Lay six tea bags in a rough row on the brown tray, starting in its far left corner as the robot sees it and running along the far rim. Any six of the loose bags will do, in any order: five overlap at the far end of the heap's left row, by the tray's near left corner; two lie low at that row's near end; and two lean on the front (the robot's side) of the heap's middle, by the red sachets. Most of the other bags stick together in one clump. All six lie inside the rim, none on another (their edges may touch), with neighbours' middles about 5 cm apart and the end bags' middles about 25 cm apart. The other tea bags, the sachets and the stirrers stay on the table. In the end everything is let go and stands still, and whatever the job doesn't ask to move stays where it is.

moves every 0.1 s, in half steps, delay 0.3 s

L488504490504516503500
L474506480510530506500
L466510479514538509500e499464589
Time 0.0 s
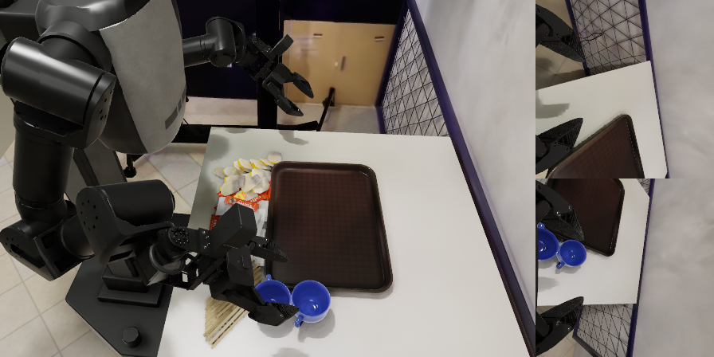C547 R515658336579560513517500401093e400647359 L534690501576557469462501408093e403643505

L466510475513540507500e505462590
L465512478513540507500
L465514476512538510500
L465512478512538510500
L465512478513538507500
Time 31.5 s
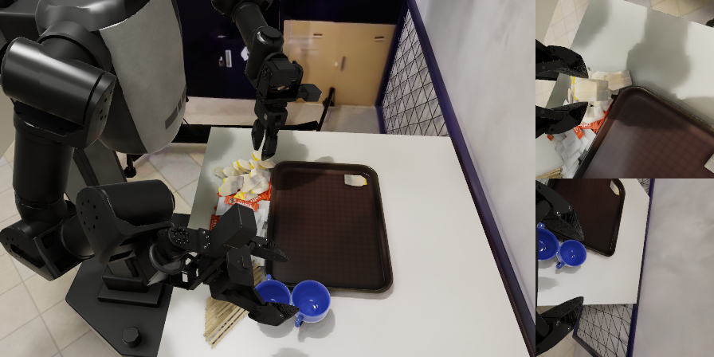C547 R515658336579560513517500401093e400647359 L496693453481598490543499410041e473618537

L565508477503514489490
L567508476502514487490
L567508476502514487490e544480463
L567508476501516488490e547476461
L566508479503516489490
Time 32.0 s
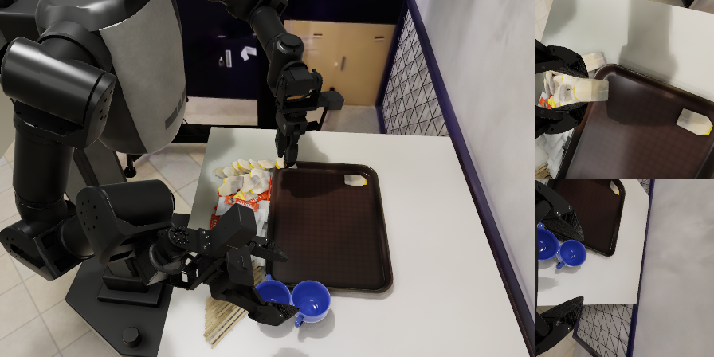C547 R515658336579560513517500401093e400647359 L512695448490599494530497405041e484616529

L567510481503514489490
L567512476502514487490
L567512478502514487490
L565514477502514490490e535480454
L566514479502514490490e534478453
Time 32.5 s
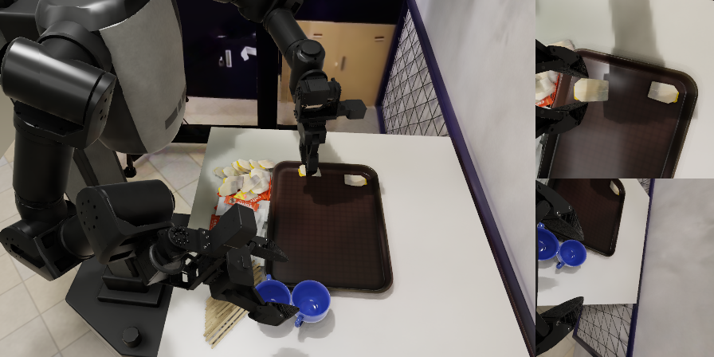C547 R515658336579560513517500401093e400647359 L529698443500600497517497402041e493613519

L566516483503514489490
L564518484503514489490
L562522485504512491490
L558524485503510492490
L537516489502506495490
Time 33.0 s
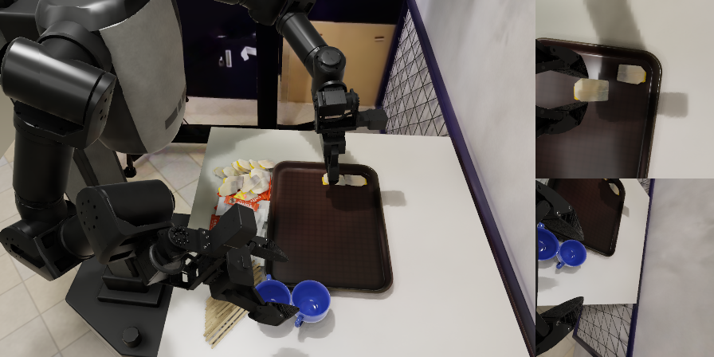C547 R515658336579560513517500401093e400647359 L544701439509600498505497400041e499610510

L527518495501504497490
L527520495501504497490
L525520496501504497490
L520516494
L512510496499502498490
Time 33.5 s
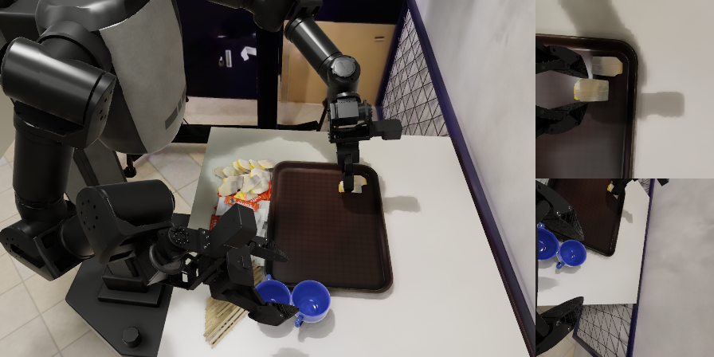C547 R515658336579560513517500401093e400647359 L556707437515599499497499400041e503609499

L508510498
L508512498500502500490
L508512498
L509510495502502499490
L510510497
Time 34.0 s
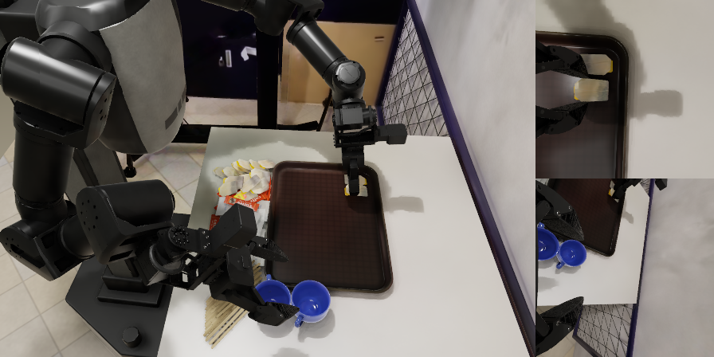C547 R515658336579560513517500401093e400647359 L560710437517599499496499400041e503609495

L505510497
L503504496
L500500496
L498500496
L498500496
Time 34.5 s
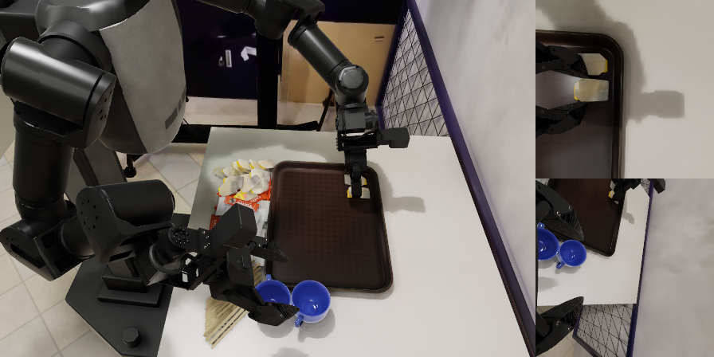C547 R515658336579560513517500401093e400647359 L563712437517599500495500400041e504609491

L498500496
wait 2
L499502498499502498514
L499502498499502498507
L499502503500500500505
L500502504
hold
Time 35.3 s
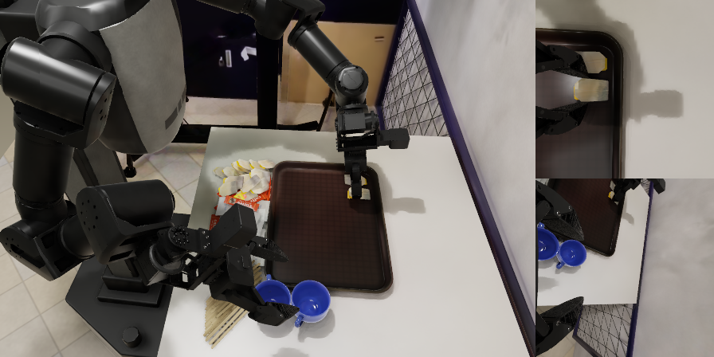C547 R515658336579560513517500401093e400647359 L563712436518598499493500400044e504609491

hold
L489478501
L480456501
L467448502497502499500
L457450505496504497500
L444462509495508496500
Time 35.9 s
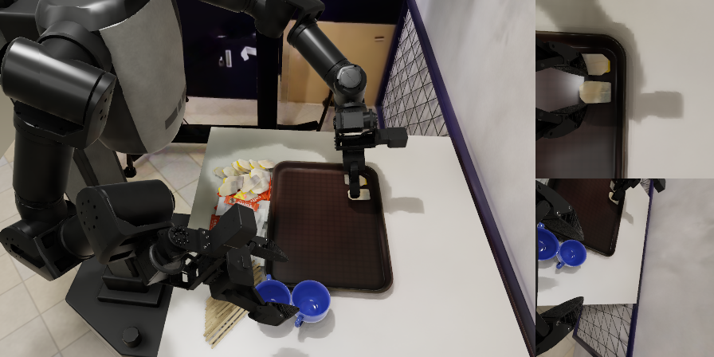C547 R515658336579560513517500401093e400647359 L561711437517599500494501400048e503609494

L436470511497510495500
L432478513497510495508
L432482513497510495508e466516561
L431486516497508495507e465518557
L432488513495508496500
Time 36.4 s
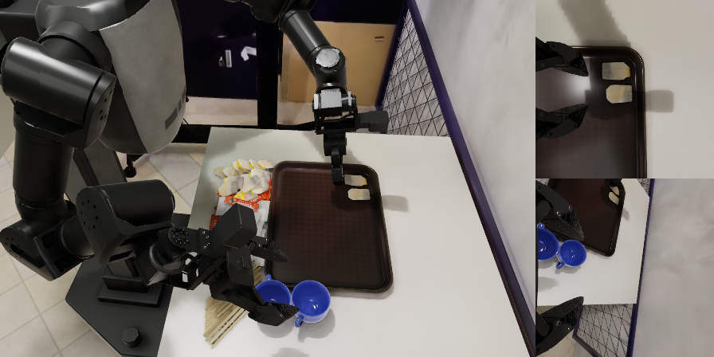C547 R515658336579560513517500401093e400647359 L548701440520598497489500401048e500608511

L433490515497510495500
L432492518499510494500
L427494516498510496500
L427496516498510496500
L431496519497510495500
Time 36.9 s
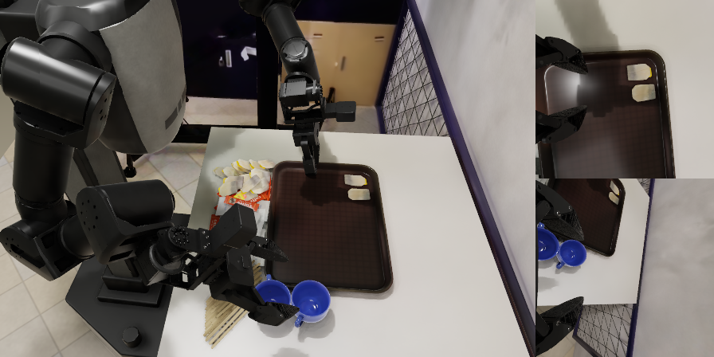C547 R515658336579560513517500401093e400647359 L532698444525597494481499402055e492610524

L426496519497510495500
L426496519498510496500
L428496518500510496500
L429498519500510496500
L425498517498510496500
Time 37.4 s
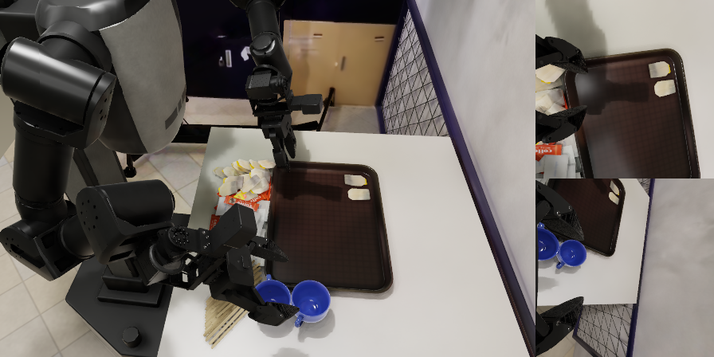C547 R515658336579560513517500401093e400647359 L514697448529595490472498404055e483610534

L426500519498510496500
L425500517498510496500
L425502517498510496500e452504530
L425502517498510496500e450502529
L426502519498508496500
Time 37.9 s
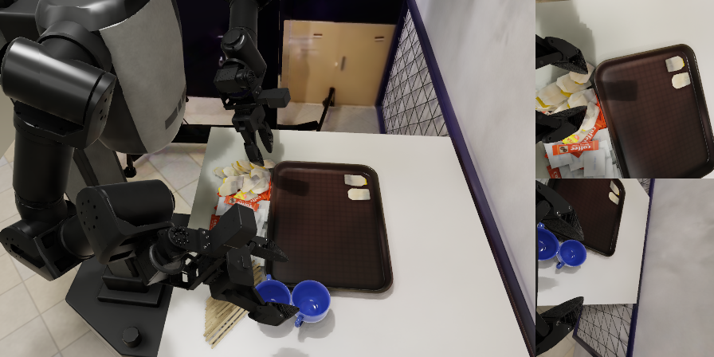C547 R515658336579560513517500401093e400647359 L498696452533594486464499407055e474609542

L425502517498508496500
L421506517497510499500
L423506518497510499500
L453504514
L455506510500504500500
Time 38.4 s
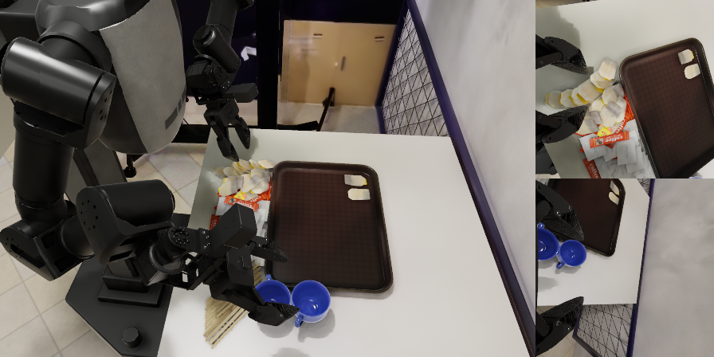C547 R515658336579560513517500401093e400647359 L481696456536591482456499410055e464609549

L461504507498504496500
L451508510500506500500
L470504507
L478502505
L480502504499502498500
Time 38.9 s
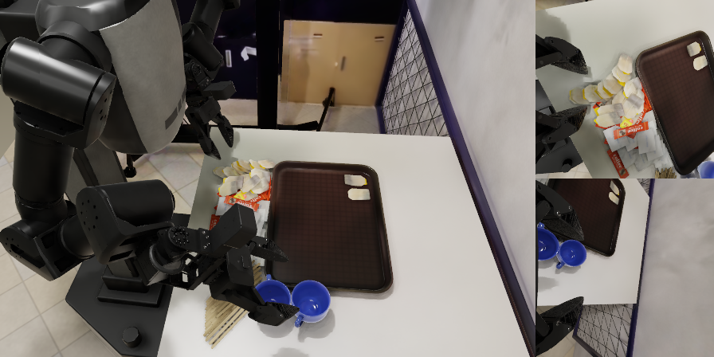C547 R515658336579560513517500401093e400647359 L470697459537590479452500412055e457608552

L478504505
L480504504500502500500
L484502504499504498500
L484502504
L483504507
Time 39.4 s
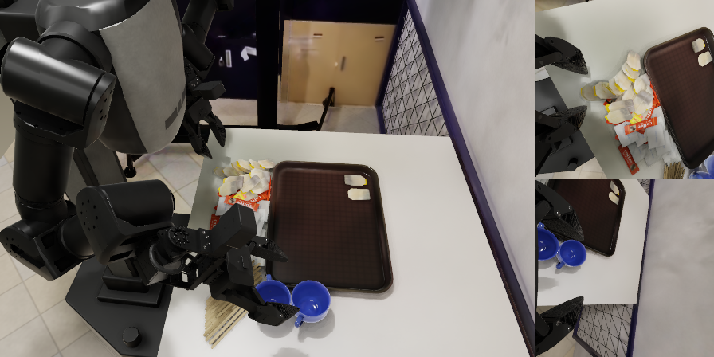C547 R515658336579560513517500401093e400647359 L463698460537590478449500414055e454608553

L488502504
L495502503
hold
hold
hold
